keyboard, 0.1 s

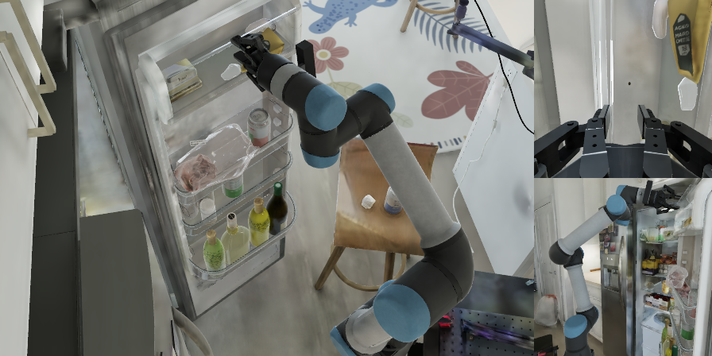R -57 992 980, -60 23 77, 14 97 -18, 32. Camera 2588, 0 84 55, 100 0 0

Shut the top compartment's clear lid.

> d1 f10 s2 i2 j1
